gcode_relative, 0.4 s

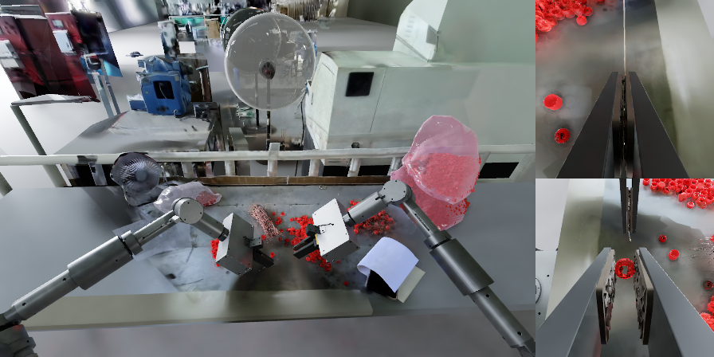R 543 -87 120, -1 70 -71, 100 0 -1, 11. L 548 0 65, 0 -71 -71, -100 0 0, 0. Base. Camera 80 3 694, 82 0 -58, 0 -100 0

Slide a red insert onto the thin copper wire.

T1 G91 G1 X3.8 Y7.7 Z0.3 A0.0 B0.0 C0.0 S5.7
T2 G91 G1 X0.0 Y0.0 Z0.0 A0.0 B0.0 C0.0 S0.0
